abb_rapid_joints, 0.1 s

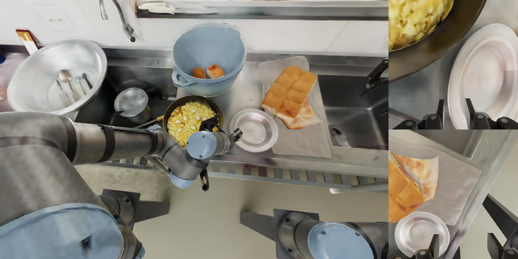R joints -85 -72 -104 -96 95 69, 361 -429 344, -4 8 -100, -90 -44 0, 60. L joints -127 -109 -135 7 84 -81, 326 -106 62, 37 -42 -83, 54 -63 56, 27. Camera 66 -3 763, 39 10 -91, 11 -99 -6
T_ROB_R: MoveAbsJ [-84.7,-72.2,-103.5,-96.0,94.7,68.9], vmax, fine, tool0;
T_ROB_R: g_MoveTo 60.2;
T_ROB_L: MoveAbsJ [-127.4,-108.7,-135.5,7.4,83.6,-80.7], vmax, fine, tool0;
T_ROB_L: g_MoveTo 27.2;

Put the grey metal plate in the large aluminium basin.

T_ROB_R: g_MoveTo 60.4;
T_ROB_L: MoveAbsJ [-128.0,-114.8,-133.3,11.4,83.9,-81.3], vmax, fine, tool0;
T_ROB_L: g_MoveTo 26.9;
